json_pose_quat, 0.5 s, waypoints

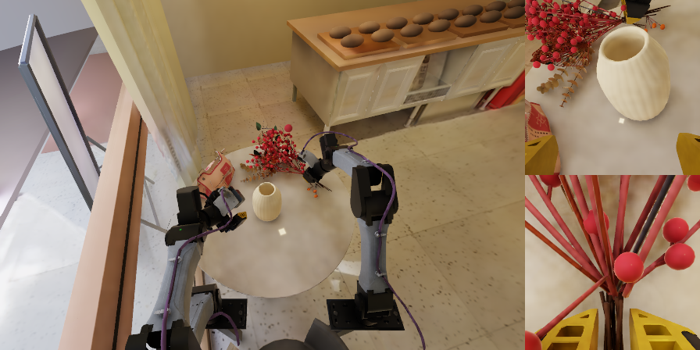R 514 -115 37, 31 40 -86, 78 -63 -1, 16. L 279 160 185, 67 -56 -48, -73 -62 -29, 71. Camera -121 50 820, 63 3 -77, 1 -100 -3
{"right": {"position": [0.514, -0.115, 0.037], "rotation": [0.117, -0.871, -0.415, -0.235], "gripper": 0.016}, "left": {"position": [0.279, 0.160, 0.185], "rotation": [0.091, 0.747, -0.425, 0.503], "gripper": 0.071}}

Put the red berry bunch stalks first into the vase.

{"right": {"position": [0.510, -0.116, 0.031], "rotation": [0.116, -0.873, -0.417, -0.227], "gripper": 0.000}, "left": {"position": [0.253, 0.170, 0.194], "rotation": [0.237, 0.696, -0.316, 0.599], "gripper": 0.089}}
